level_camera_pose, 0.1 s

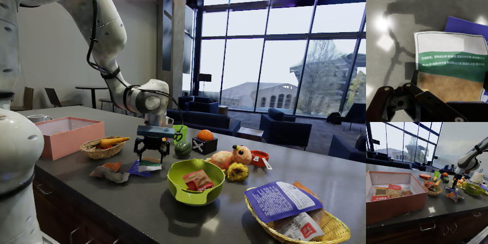R -124 354 702, -9 100 -4, -99 -9 -12, 85. Camera 382, 1 23 97, 100 -4 0
R469588426491600496401491488085

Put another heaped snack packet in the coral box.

R469590426491600499401491488084
